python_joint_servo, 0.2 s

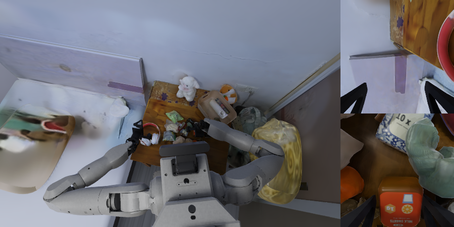R joints -29 -56 64 112 7 -50 55, 405 -173 32, 2 17 -99, 100 -7 1, 62. L joints 10 77 -54 -127 -25 31 -3, 462 243 182, 85 -30 -43, -41 13 -90, 79. Camera 38 54 1375, 38 -2 -92, -10 -100 -2
right.servo_j([-0.499, -0.974, 1.122, 1.946, 0.124, -0.877, 0.958])
right.gripper.move(0.062)
left.servo_j([0.175, 1.341, -0.938, -2.218, -0.428, 0.533, -0.046])
left.gripper.move(0.079)

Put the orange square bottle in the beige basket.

right.gripper.move(0.055)
left.gripper.move(0.080)
